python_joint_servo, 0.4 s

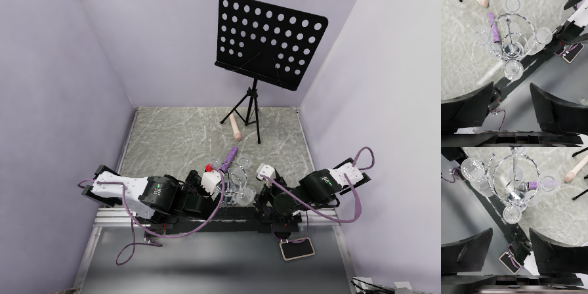R joints 113 47 73 -86 40 48, 28 -155 288, 44 62 -65, 81 -58 0, 84. L joints -105 76 93 -83 -39 -53, 14 45 313, 53 -49 -69, -68 -73 0, 83. Camera -187 9 969, 53 -2 -85, -1 -100 2
right.servo_j([1.972, 0.818, 1.276, -1.497, 0.704, 0.829])
right.gripper.move(0.084)
left.servo_j([-1.840, 1.328, 1.629, -1.449, -0.677, -0.922])
left.gripper.move(0.083)

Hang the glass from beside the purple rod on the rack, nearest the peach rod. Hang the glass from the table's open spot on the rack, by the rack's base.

finish()
